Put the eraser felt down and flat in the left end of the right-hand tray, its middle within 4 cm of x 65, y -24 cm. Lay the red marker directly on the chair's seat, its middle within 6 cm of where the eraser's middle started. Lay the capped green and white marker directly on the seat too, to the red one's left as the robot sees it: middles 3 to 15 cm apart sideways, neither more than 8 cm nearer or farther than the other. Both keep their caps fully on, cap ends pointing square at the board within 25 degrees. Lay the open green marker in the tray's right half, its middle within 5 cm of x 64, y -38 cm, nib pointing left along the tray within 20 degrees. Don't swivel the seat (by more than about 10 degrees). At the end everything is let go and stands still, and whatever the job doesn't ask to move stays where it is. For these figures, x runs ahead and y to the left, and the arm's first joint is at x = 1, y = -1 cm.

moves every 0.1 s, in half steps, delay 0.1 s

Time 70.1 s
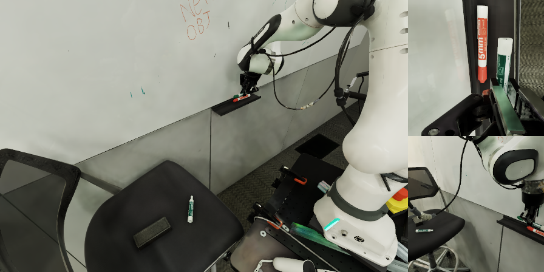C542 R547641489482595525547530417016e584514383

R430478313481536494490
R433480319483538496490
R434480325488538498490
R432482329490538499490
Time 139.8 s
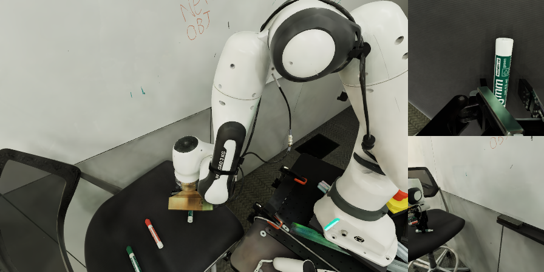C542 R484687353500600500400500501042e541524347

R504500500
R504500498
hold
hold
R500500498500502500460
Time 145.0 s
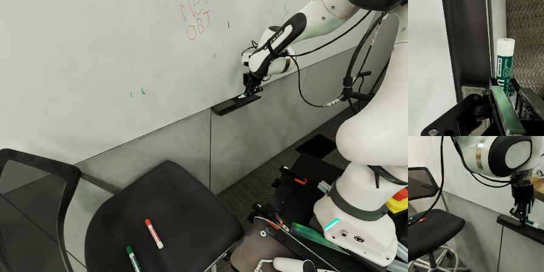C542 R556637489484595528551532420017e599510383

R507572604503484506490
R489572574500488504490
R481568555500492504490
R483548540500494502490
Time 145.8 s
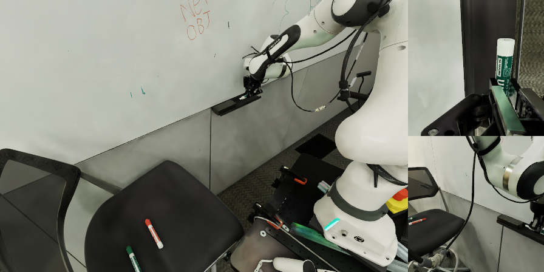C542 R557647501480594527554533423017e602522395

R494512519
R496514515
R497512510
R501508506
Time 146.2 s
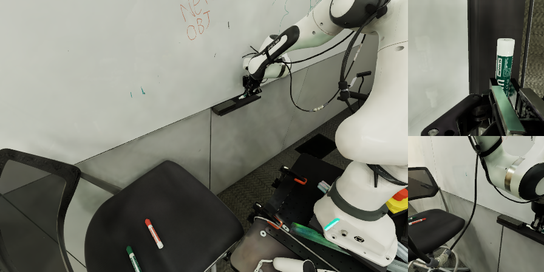C542 R556648503480594527556534424017e602523396

R502504502
R504498500
R504496498
R504496498
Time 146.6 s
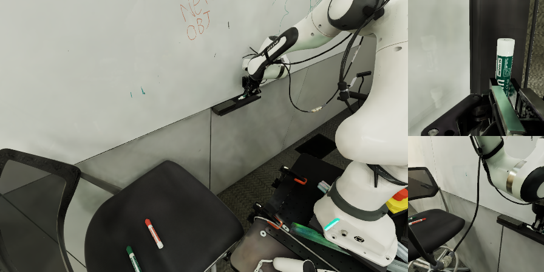C542 R555649504480594527556534424017e602524397

R503496496
R503498496
R501496496
R501496496
R501496496
R501496496
R501496496
R501498496
R501498496
R501500496
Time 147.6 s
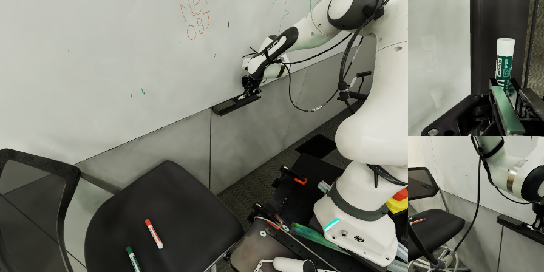C542 R556649504480594527556534424017e602524396

R501500496
R501500496
R501500496
hold
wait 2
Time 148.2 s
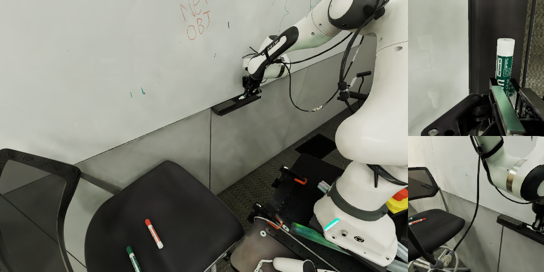C542 R556649503480594527556533424017e602524396

R498508502
R495516505
R493524507
R491530511
R488534514
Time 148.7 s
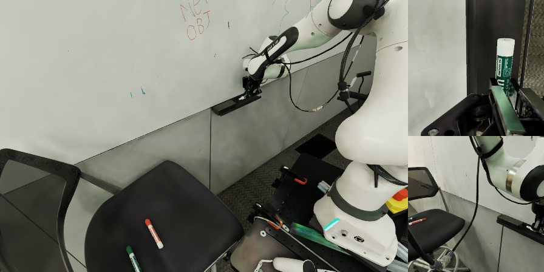C542 R556650502481595526557532424017e602524396

R486534516
R486532520
R487528526504502503490
R487520528506502503490
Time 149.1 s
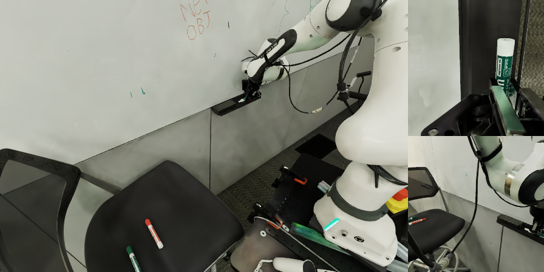C542 R556653501481595525557531424017e601525397

R488516530506502503490
R487514528506502503490
R487512528507504505490
R487512528507504505490
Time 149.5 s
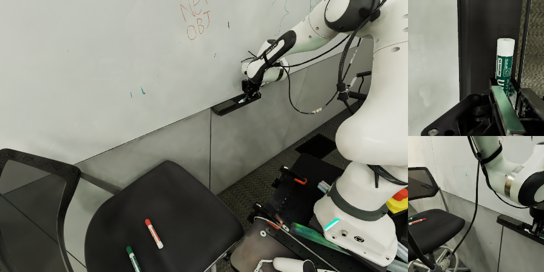C542 R556653502481595526557532424017e601526398

R491514523504502503490
R494512517
R495506511
R499500504
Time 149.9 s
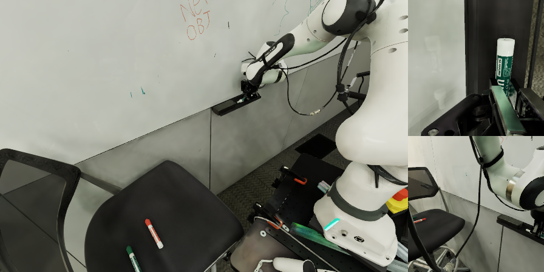C542 R554655505480594528556534424017e601528399

hold
R500498496
R501498496
R501498496
R501498496
R501498496
R501498496
R501498496
R501498496
R501498496
R501498496
R501498496
R501498496
R501498496
R501498496
R501498496
R501494496498500500514
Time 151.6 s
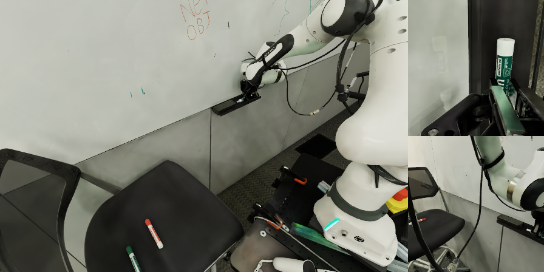C542 R554655505480594528556534424017e601529400

R503492494498500500510
R503490494498500500510
R503490494
R507480489
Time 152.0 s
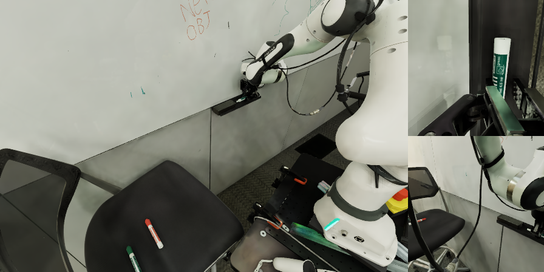C542 R554654505480594528556535425027e601528399

R508468487
R511448478
R514430470
R509414459494500499540
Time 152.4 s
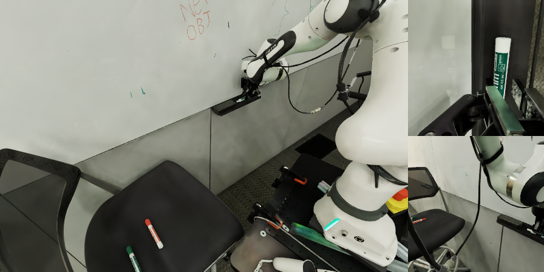C542 R555649504480594529556535425027e601524396

R504404449492500497540
R490396439489502495540
R477394430487502496540
R473402431487502496537
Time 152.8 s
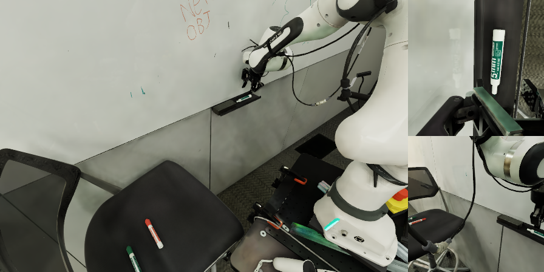C542 R554635499483595526557532424059e602516389

R476414435487502496528
R483434448490502497519
R487452459492502499509
R491474473494502501500
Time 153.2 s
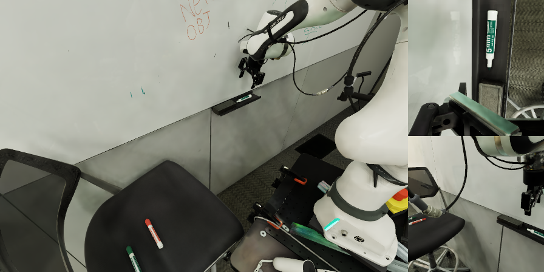C542 R551623492486596523558527423087e600508381

R494488483
R495498489
R493500493
R493498495
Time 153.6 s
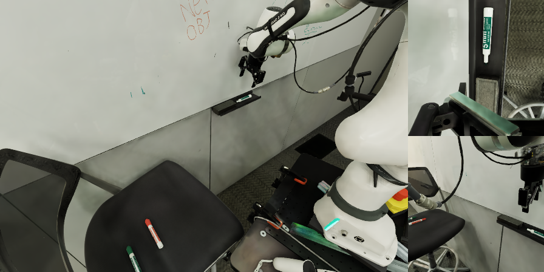C542 R551622490486597522558526423087e600507379

R494496497
R494496497
R494496499
R496496500
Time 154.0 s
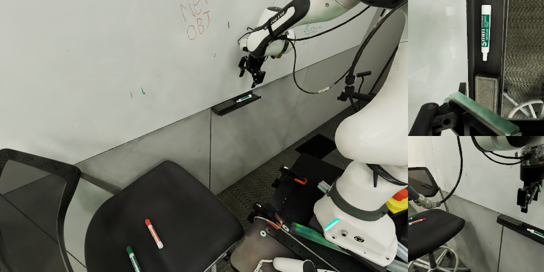C542 R550622489485597521556526421087e600507378

R498496502
R500498504
R500498504
R500500504
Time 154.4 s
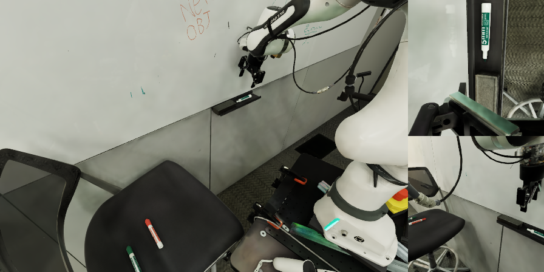C542 R550622489485597521556526422087e600506378

R500500504
R500500504
hold
hold
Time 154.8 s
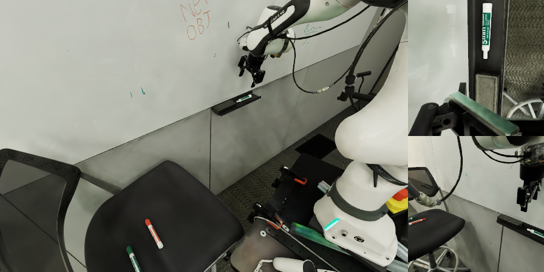C542 R550622489485597521557526422087e600506378

hold
hold
hold
hold
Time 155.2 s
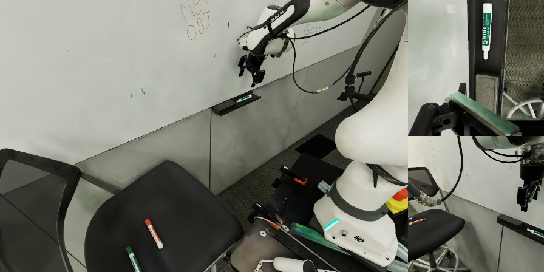C542 R550622489485597521557526422087e600506378

hold
hold
hold
hold
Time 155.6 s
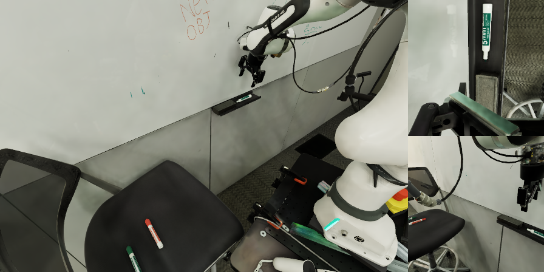C542 R550622489485597521557526422087e600506378

hold
hold
hold
hold
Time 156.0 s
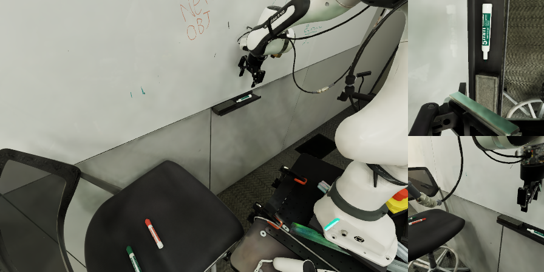C542 R550622489485597521557526422087e600507378

done
